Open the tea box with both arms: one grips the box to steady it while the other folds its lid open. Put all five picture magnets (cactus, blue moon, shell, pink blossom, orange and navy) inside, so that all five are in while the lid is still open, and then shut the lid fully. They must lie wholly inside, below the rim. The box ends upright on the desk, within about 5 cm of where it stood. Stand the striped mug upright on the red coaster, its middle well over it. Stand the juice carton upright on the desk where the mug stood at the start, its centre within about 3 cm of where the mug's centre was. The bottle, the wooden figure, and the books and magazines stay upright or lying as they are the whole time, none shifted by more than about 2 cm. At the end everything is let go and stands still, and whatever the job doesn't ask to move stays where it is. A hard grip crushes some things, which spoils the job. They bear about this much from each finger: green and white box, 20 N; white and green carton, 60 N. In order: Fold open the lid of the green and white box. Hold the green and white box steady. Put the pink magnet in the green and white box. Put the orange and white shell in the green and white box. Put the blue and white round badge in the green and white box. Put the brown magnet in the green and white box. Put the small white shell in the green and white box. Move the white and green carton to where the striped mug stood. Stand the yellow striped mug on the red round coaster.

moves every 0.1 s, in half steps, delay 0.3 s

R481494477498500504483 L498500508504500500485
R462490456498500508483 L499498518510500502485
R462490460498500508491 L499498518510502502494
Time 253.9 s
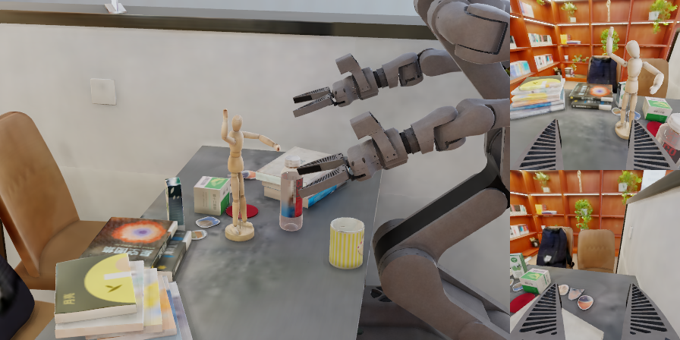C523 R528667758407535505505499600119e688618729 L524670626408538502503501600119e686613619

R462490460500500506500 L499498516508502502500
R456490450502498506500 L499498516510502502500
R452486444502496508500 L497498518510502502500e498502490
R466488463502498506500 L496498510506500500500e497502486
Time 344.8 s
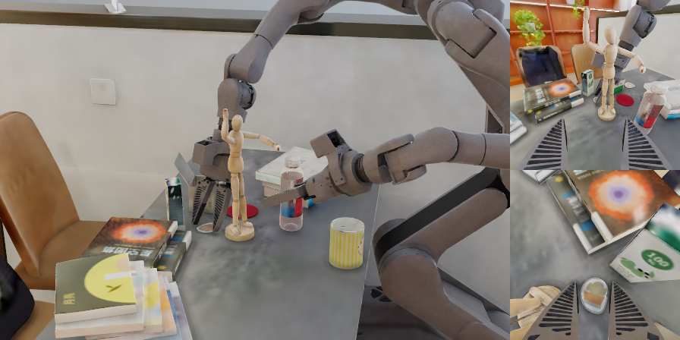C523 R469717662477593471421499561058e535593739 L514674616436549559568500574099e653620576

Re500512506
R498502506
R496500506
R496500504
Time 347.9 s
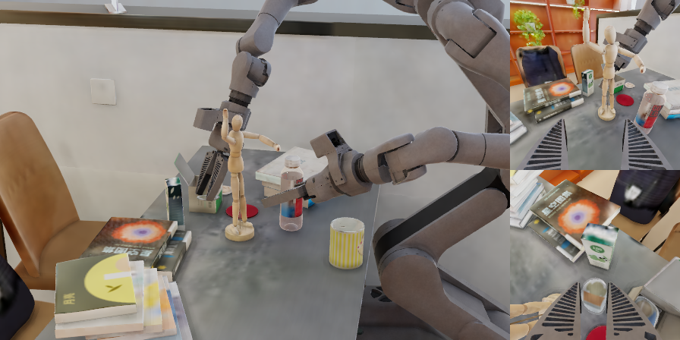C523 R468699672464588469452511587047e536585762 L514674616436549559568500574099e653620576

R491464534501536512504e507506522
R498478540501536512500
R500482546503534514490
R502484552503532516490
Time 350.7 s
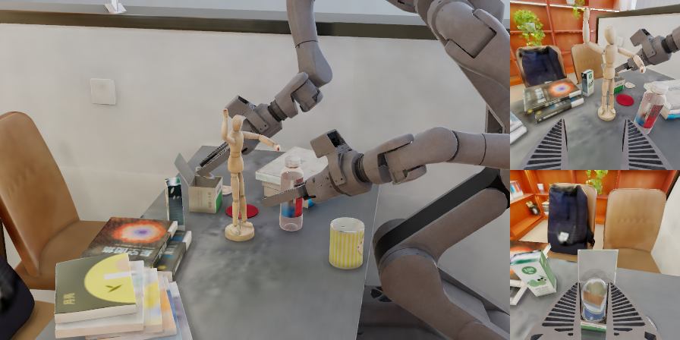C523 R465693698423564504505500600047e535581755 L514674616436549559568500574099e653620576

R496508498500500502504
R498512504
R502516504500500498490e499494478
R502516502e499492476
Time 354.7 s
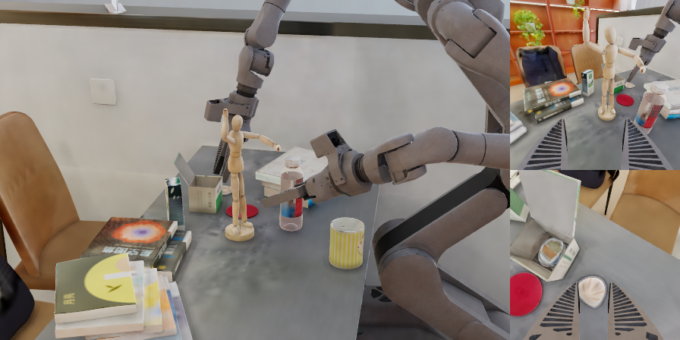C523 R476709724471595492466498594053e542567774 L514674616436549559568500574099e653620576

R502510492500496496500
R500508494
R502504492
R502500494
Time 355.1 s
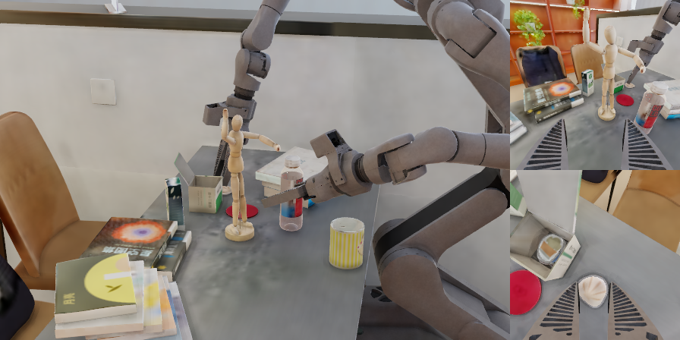C523 R476711724474596491464499593053e541569772 L514674616436549559568500574099e653620576

R500498494
R500498494
R500498494
R500496494
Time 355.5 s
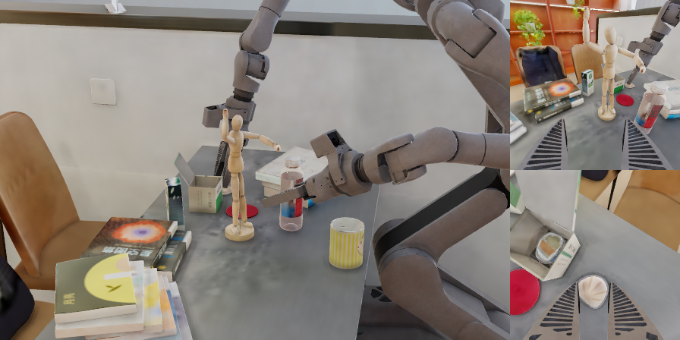C523 R476712724475596491464499593053e540570772 L514674616436549559568500574099e653620576

R500498496
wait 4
R500504500500498500521
R502508498500500500521
R504512500500502500513
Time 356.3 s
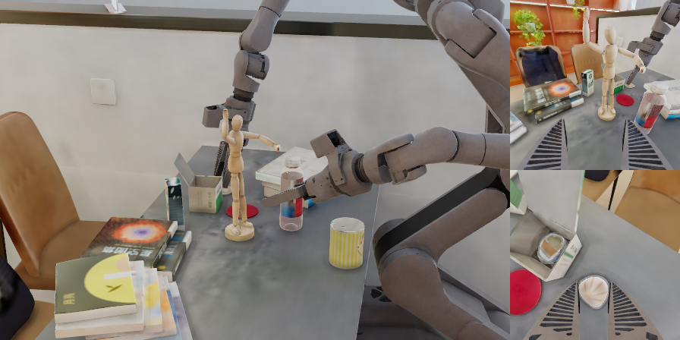C523 R476712723475596491464499593053e540570772 L514674616436549559568500574099e653620576

R502512500
R500510498
R500510500
R498510500
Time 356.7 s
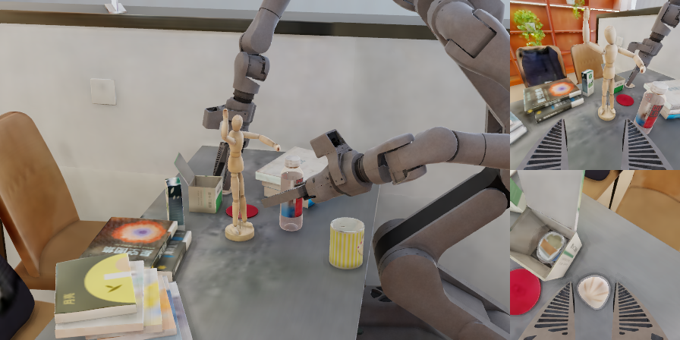C523 R476714723475596491463499593073e540571772 L514674616436549559568500574099e653620576

R496512500
R496508502
R498508500
R498508500
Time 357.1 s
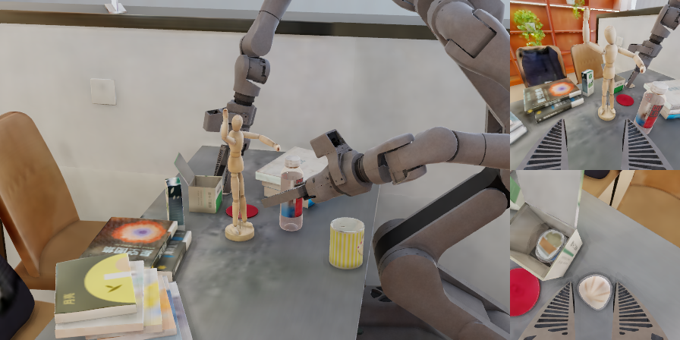C523 R477715723475596491464500593073e540572771 L514674616436549559568500574099e653620576

R498508500
R496506502
R496504502
R498504502
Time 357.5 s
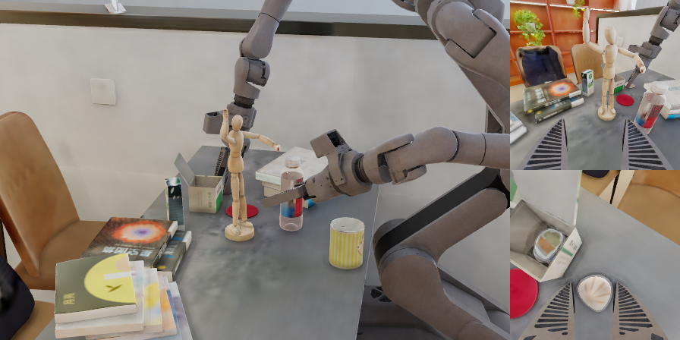C523 R477717723475596491464500593073e539573771 L514674616436549559568500574099e653620576

hold
hold
hold
hold
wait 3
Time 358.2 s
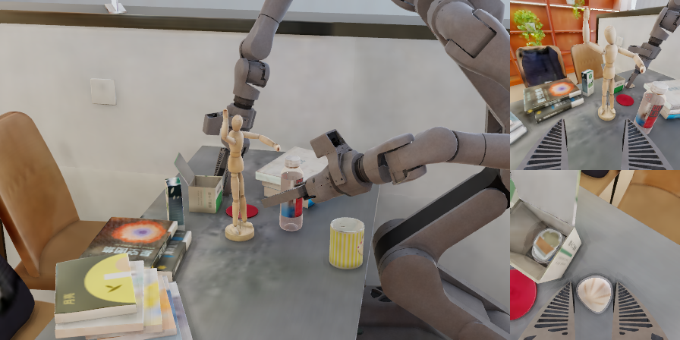C523 R476718723475596491464500593073e539574771 L514674616436549559568500574099e653620576

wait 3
R500498500500500498483
R500498500500500498483
R500498500500500500491
R502498498500500500494
R500498498500500500494
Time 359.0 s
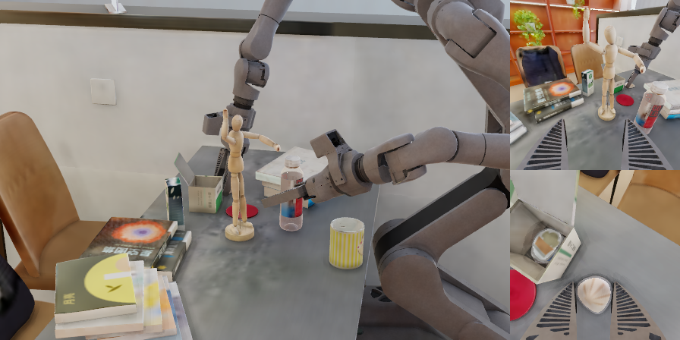C523 R476718723475596491464499593063e539574771 L514674616436549559568500574099e653620576

R500498500500500500494
R500498500500500500504
R498462504502502506500
R498426508505504512500
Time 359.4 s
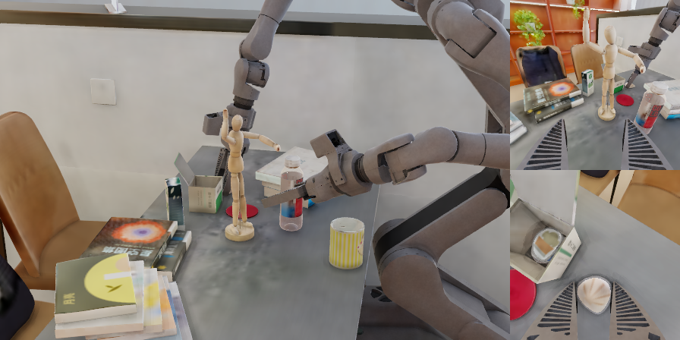C523 R476718723475596491464499593062e540573771 L514674616436549559568500574099e653620576

R480400507507512524500
R472396503507518534500
R469404477502520536500e521472527
R468416459495520534500e511496522
R472440449489520530500
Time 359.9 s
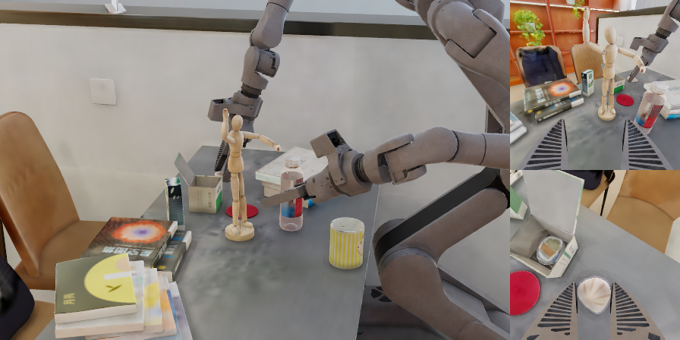C523 R476705725465594497469491595062e542565774 L514674616436549559568500574099e653620576

R477458437487518527500
R486474447491512518500
R488486448491510518500
R486490447491510518500
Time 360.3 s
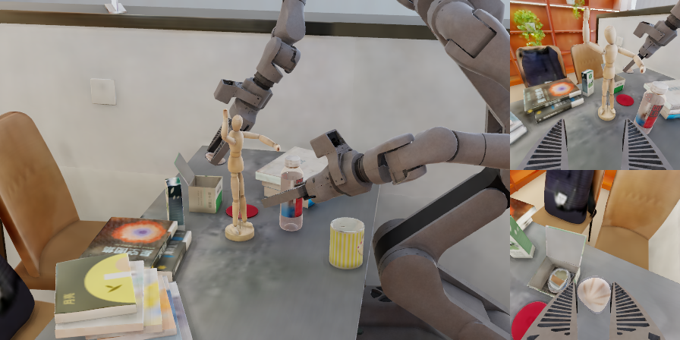C523 R470690718444583501485489598062e544563776 L514674616436549559568500574099e653620576

R492496446491508516500
R494498458493506512500e482508453
R497506466494506510500e482506445
R493508474497506512500
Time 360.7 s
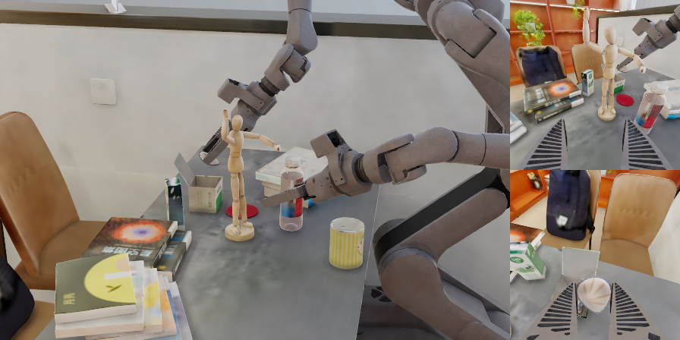C523 R467687708434575501495493600062e540568770 L514674616436549559568500574099e653620576

R495510480496508510500
R497512486498506506500
R497506484498504506500e492498454
R495502482498502506500e494492448
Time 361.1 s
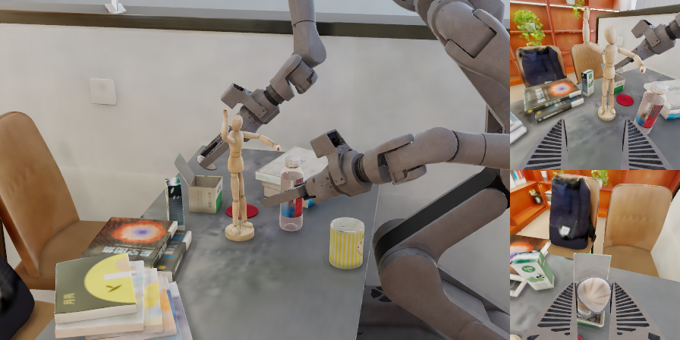C523 R466688702428569502500497600062e537571762 L514674616436549559568500574099e653620576

R491498486498502508500
R491498488498504508500
R496506492498504506500
R498506494e499500474
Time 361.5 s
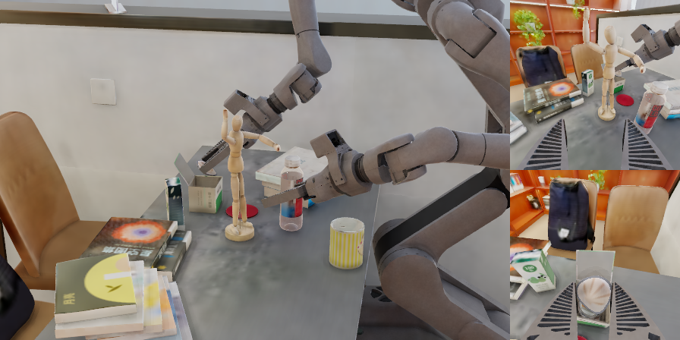C523 R466689699425567503502498600062e536573754 L514674616436549559568500574099e653620576

Re499492482
R496494498
R494492500
R494494502
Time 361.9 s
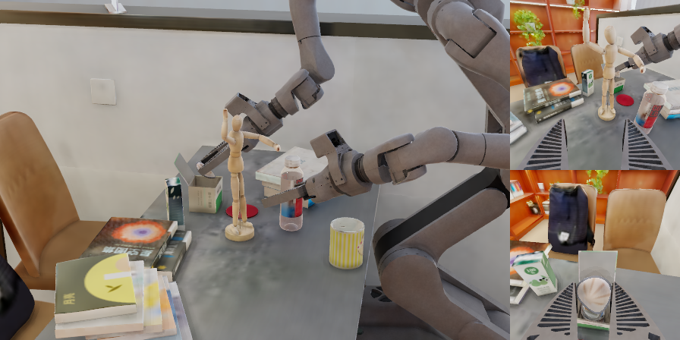C523 R465691698424564503504499600062e535574750 L514674616436549559568500574099e653620576

R496496502
R498498502
R498498500
hold
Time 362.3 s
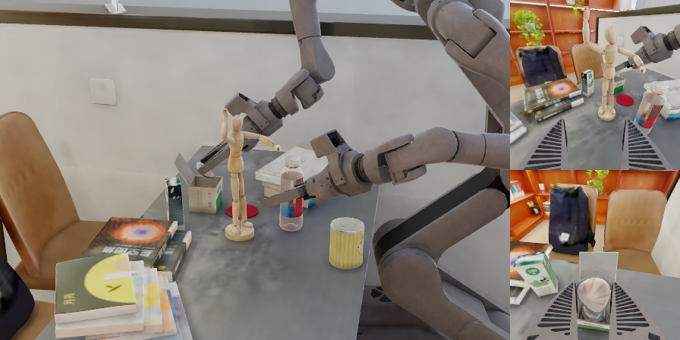C523 R465690697423564503504499600062e535574749 L514674616436549559568500574099e653620576

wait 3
R498512500
R498522500
R504530502
R506522500
R504518498
R504518496
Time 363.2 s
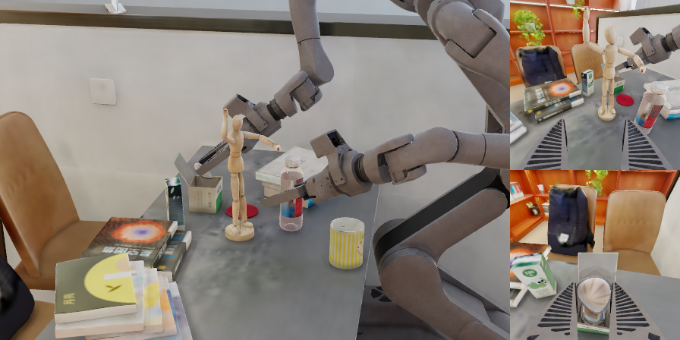C523 R464692698423564504505499600061e535575749 L514674616436549559568500574099e653620576

R504518496
R504518496
R504516496
R504516496
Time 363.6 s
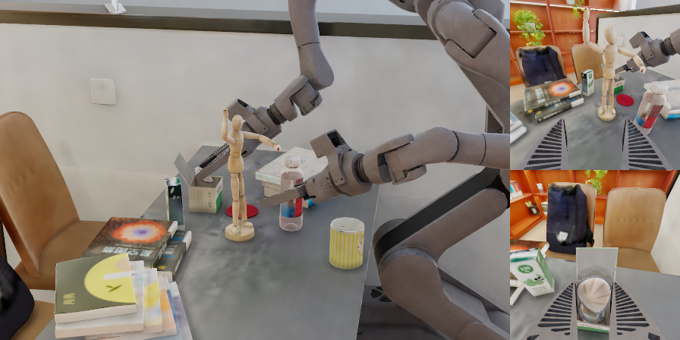C523 R464695698423564504505499600061e535577748 L514674616436549559568500574099e653620576

R504514496
R504510496
R504508496
R504506496
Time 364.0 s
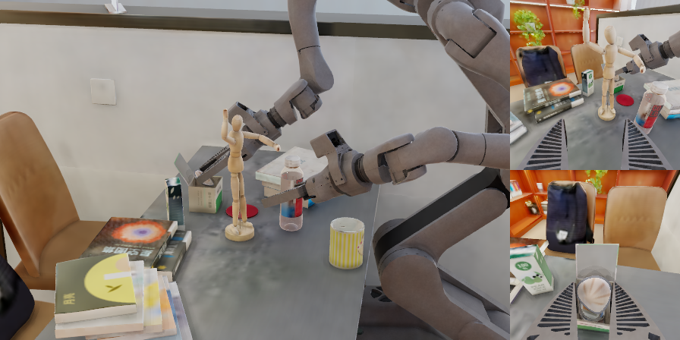C523 R464697698423564504505499600061e534579748 L514674616436549559568500574099e653620576

R504504496
R502504496
R502504496
R502504498
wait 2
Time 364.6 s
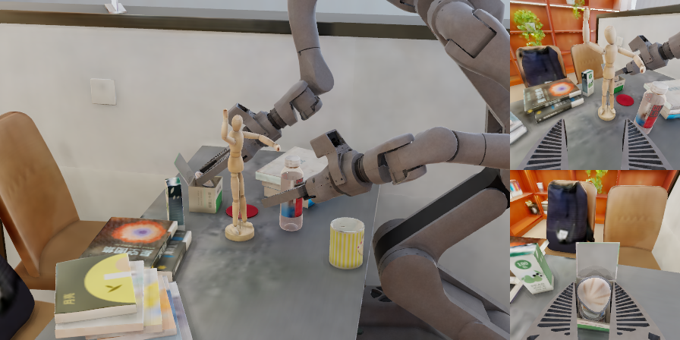C523 R464697698423564504505499600061e534580748 L514674616436549559568500574099e653620576

hold
hold
R500500500500500500514
R500500500500500500506
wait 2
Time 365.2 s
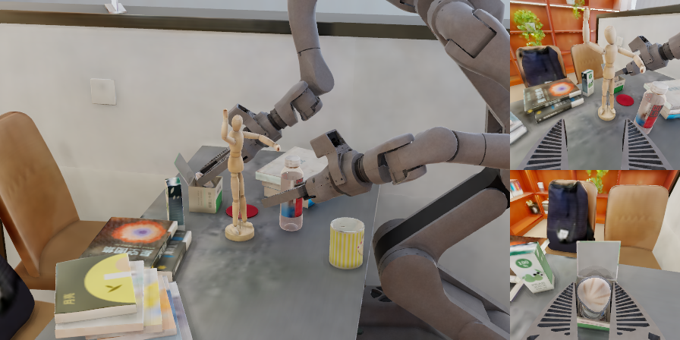C523 R464698698423564504504500600063e534580748 L514674616436549559568500574099e653620576

hold
hold
hold
R500488500
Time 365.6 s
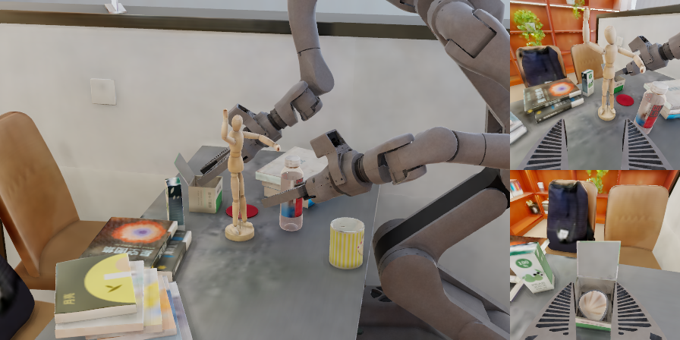C523 R464698698423564504504500600068e534580748 L514674616436549559568500574099e653620576

R500474500
R498476500
R498486500
R500494500
R500494500
R498494500
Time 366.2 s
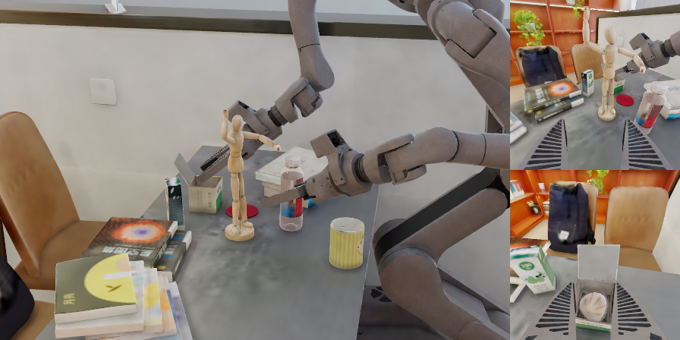C523 R465695698423564503504500600068e535578748 L514674616436549559568500574099e653620576

R498494500
hold
hold
hold
hold
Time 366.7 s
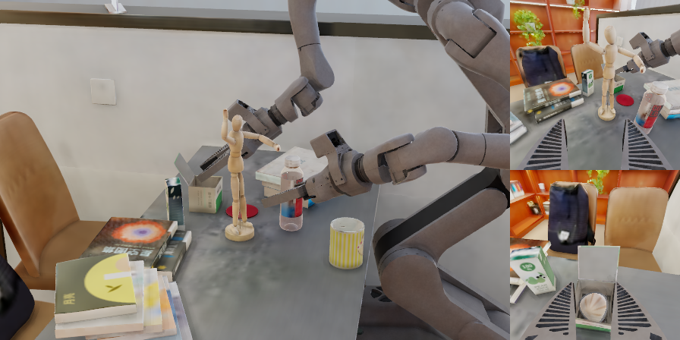C523 R464695698423564503504500600068e535578749 L514674616436549559568500574099e653620576

R490472500500502492460
R478444503499502484460
R454424508495502486475
R443426514495504488500
R433436515493504486500
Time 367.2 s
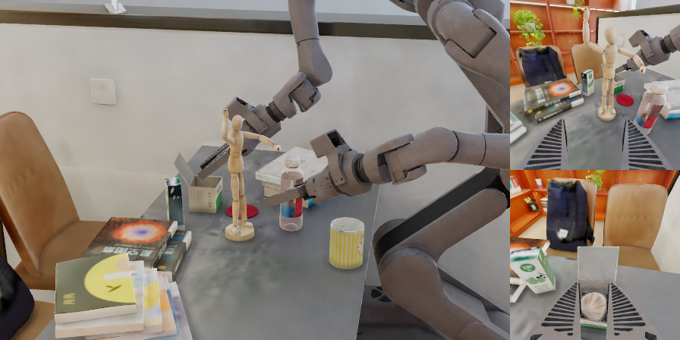C523 R464692698426567504505499600036e535574751 L514674616436549559568500574099e653620576

R429444513493504482500e510500554
R431474517495502478500e502532542
R437514529499500474500
R457546522503496472500
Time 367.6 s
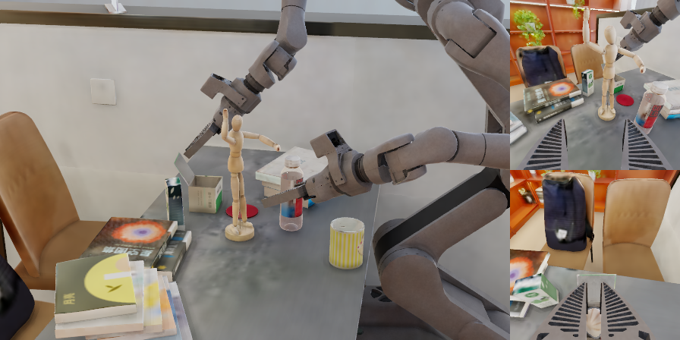C523 R454679698434575503507502600023e538565759 L514674616436549559568500574099e653620576

R468556509503492472500e483578471
R486568503503490472500e484596463
R497582516505490472500
R522542505503494482500
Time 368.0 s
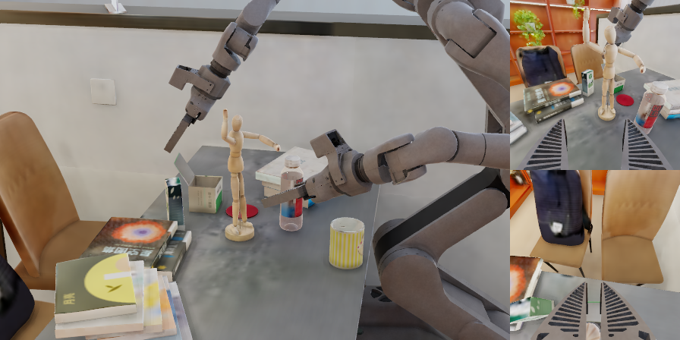C523 R442680702448585502506502600023e537572760 L514674616436549559568500574099e653620576

R542496490502496494500
R550474488e506482546
R548470494e508486550
R552488502
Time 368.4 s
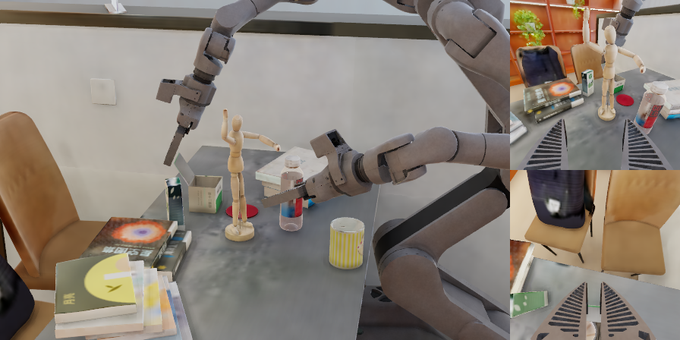C523 R443689703461592501500499600023e535584755 L514674616436549559568500574099e653620576

R554494500
R550498494
R552508494
R552520496
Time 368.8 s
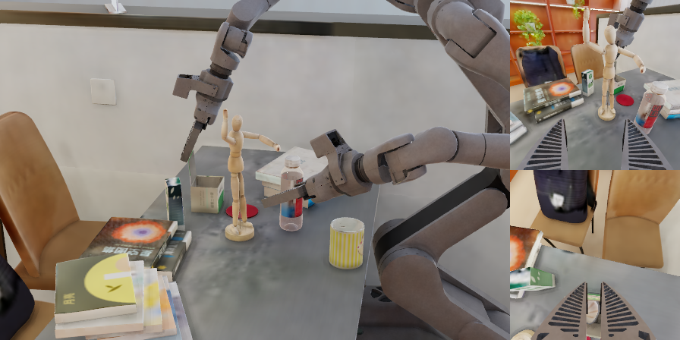C523 R455685701462592501499499600023e536580763 L514674616436549559568500574099e653620576

R550530498
R526520503
R518526503
R520534505
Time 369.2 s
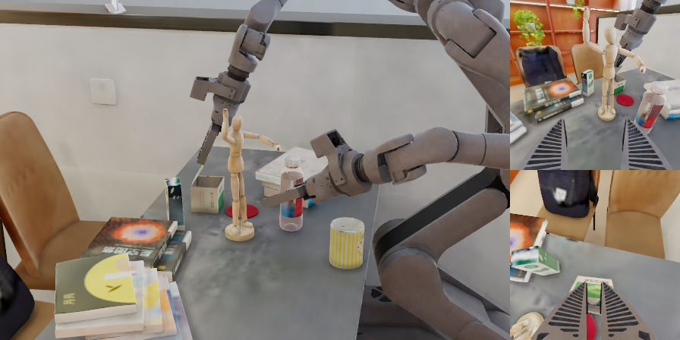C523 R466687699462592500500500600023e538578768 L514674616436549559568500574099e653620576

R526538503e500502496
R514524503e498492494
R506514498
R502516498
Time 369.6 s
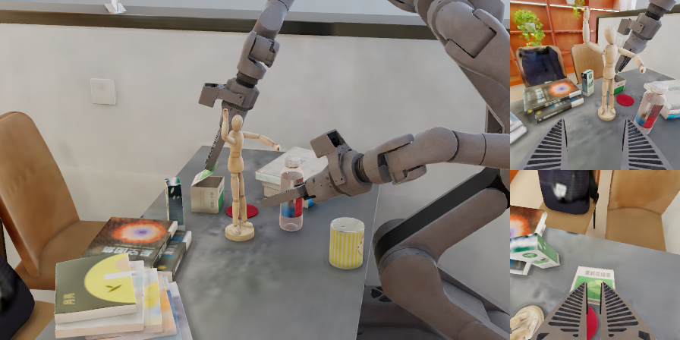C523 R470691699461592501500499600023e538579769 L514674616436549559568500574099e653620576

R506522500
R506522500
R506520500
R504520500
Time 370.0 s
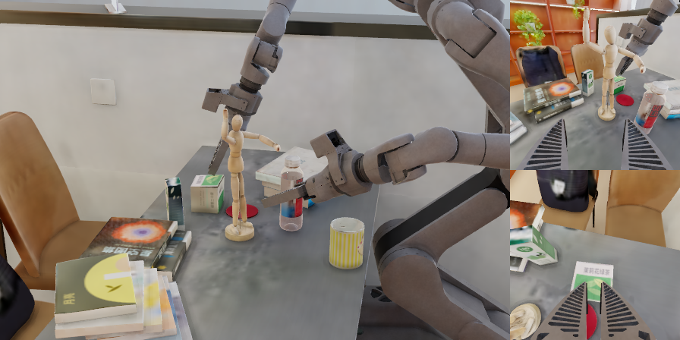C523 R472694698461592501500499600023e538579768 L514674616436549559568500574099e653620576

R504520500
R504520502
R504516502e498496492
R502512500e498494492
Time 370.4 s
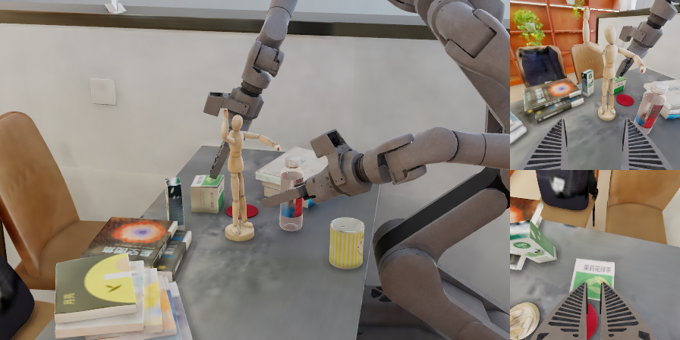C523 R473696698461592501500499600023e538580768 L514674616436549559568500574099e653620576

hold
hold
hold
hold
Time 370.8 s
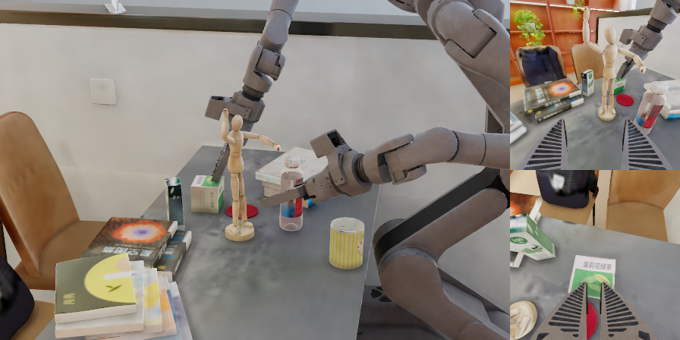C523 R474699698461592501500499600023e537580767 L514674616436549559568500574099e653620576

hold
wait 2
L478498511504506498460
L457496524510512498460
R502470500500500504500 L445492526512514497475
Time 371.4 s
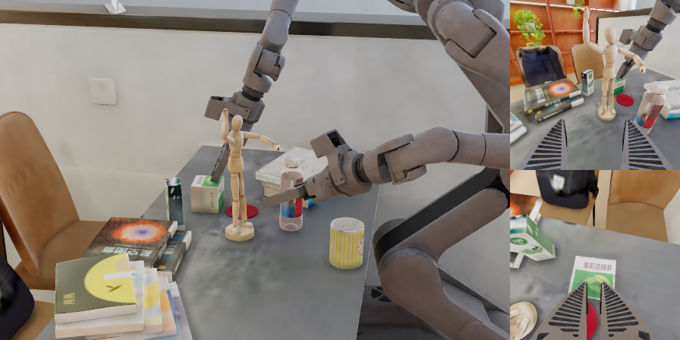C523 R473699698461592501500499600023e537580767 L514674616436549559568500574099e652620575

R502440500500498506500 L443488522512512497500
R500438500500498506500 L455488516508510498500
R513440487498490506500 L457488514506510498500
R533440479498482508500 L455490520508510496500
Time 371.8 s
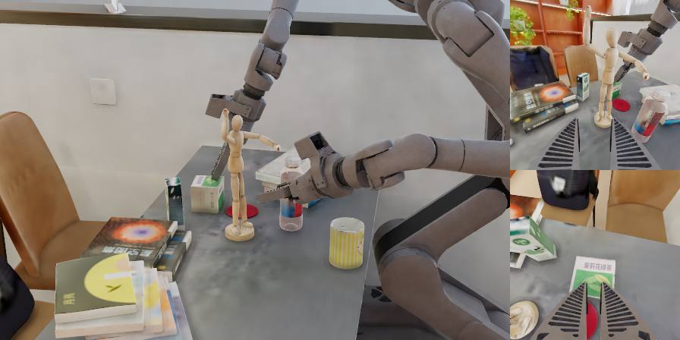C523 R474696698460592501500499600023e538578768 L507674621442546567573493568055e641622571

R535434472498478510500 L449488518508510496500
R519456483498486508500 L466488509504506500500
R525462479498484506500 L464488508504504500500
R541460470498478506500e516454509 L461492518506508496500e435478485
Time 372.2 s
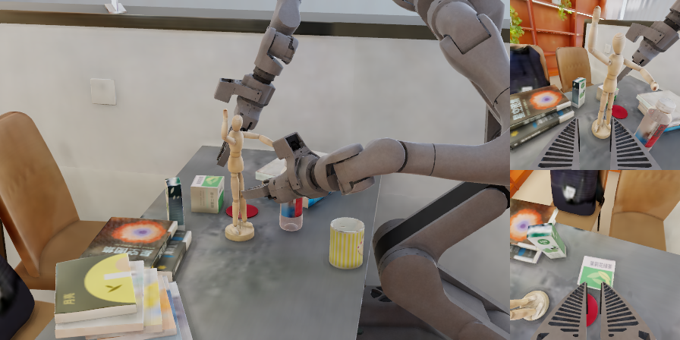C523 R479685696457590497491499600023e540570771 L499674626449544574577487562055e628622567

R551454466498474506500e518446509 L449486518506508496500e421470485
R527466479498484504500 L462486504
R531472479498484504500 L460484506500504500500
R547472470498478504500 L459490516502506498500
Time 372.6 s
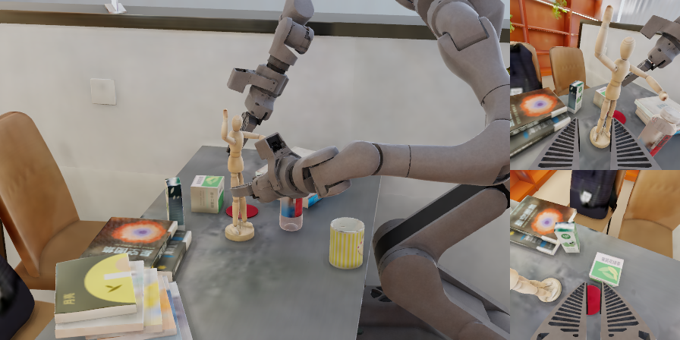C523 R486678691454588490479500598023e543563774 L493673630454542578580481557055e616621565

R558466463498472504500 L447482516504506498500
R535476476498482504500e514466501 L462482508
R535476472498482504500e512468497 L460480508500504502500e454480500
R547474466498478504500 L461490518500506498500e440478503
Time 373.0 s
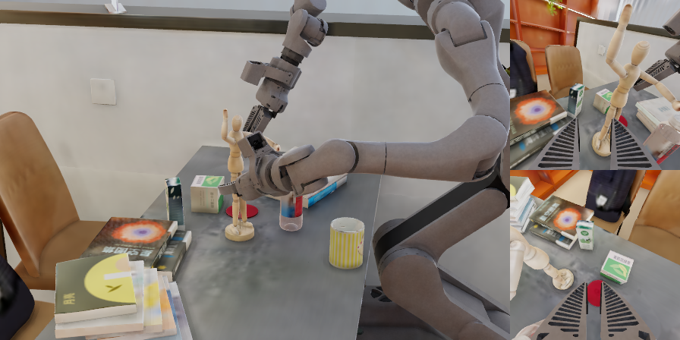C523 R494672686454587483466501594023e545557776 L486673633459543580582478553055e605618564

R558472457496474504500 L445480514500506500500
R535480472498482502500 L458476508
R537484470498482502500 L458478508498502502500
R546480460496478504500 L461492516496504498500
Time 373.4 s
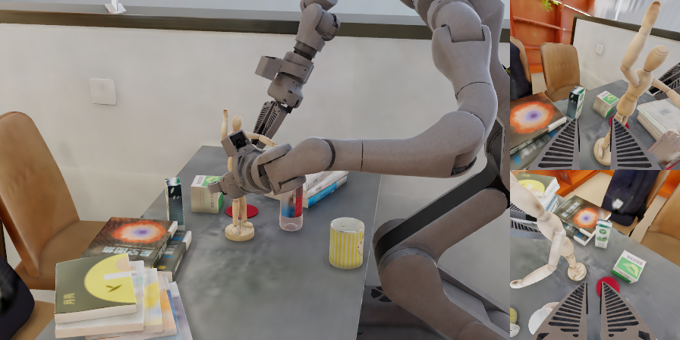C523 R503668680455586475454502589023e548552776 L480673636463543582583476550055e595616565

R560480453496474504500 L451486520498506498500
R537486470496482504500 L462482512e456482508
R537490468496482502500 L461480514496502502500e458478508
R548492458496478502500 L457486516492504502500
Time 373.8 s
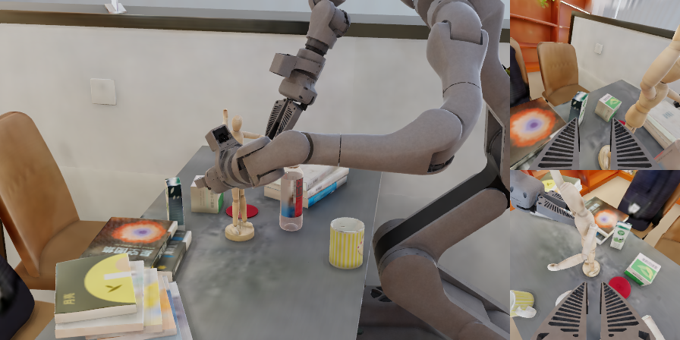C523 R512665674458585467442503582023e549550776 L473672639466545583585476547055e585616567

R558492447496474504500 L449486522492506502500
R541496466498482502500 L465484518496504502500
R540502464498482500500e486520491 L467482519494504504500
R550506452498478500500e479526485 L469496523490508502500e457476516
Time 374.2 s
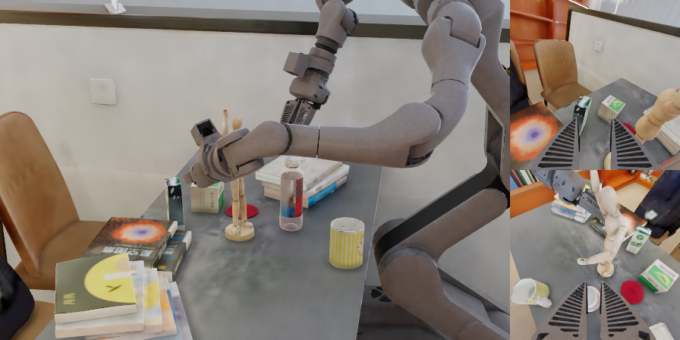C523 R520663666461583460432504573023e549550776 L466672643470548582586477545055e575613570

R560514447498476500500 L461490530490508504500e447472520
R541510466498482500500 L465474516496504506500
R540514464498482500500 L471484517494506506500
R546520454498478500500 L477498523488508507500
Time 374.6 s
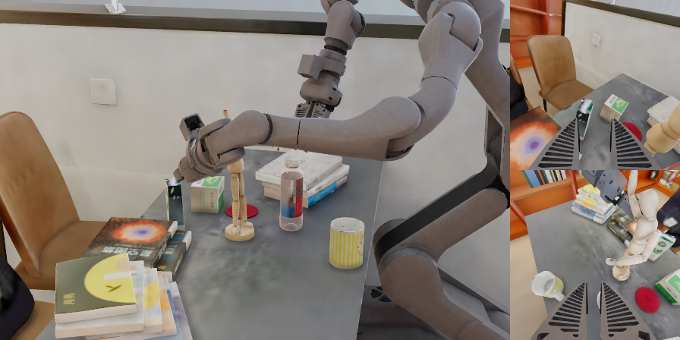C523 R528663658466582453423504563023e546552773 L461672648473553581588479542055e567611574

R556524444498476500500 L471492531488510509500
R538516464500484500500 L481492521492506506500e474476511
R536520464500484500500e481530473 L485492519494506506500e476474509
R542526452498480500500e478538465 L481492515490508508500
